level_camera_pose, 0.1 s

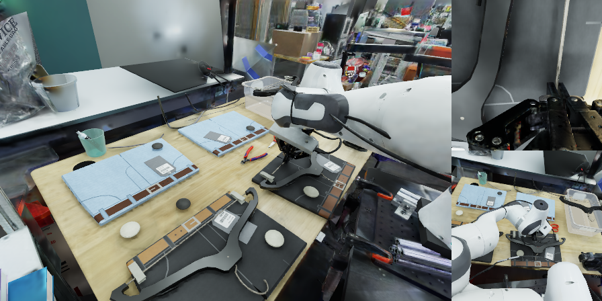R 251 444 625, -1 98 18, -78 -12 62, 5. Camera 481, 4 56 83, 100 -7 0
R563611406499598518422488562005

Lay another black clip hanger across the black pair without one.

R563611406499598518423488562000
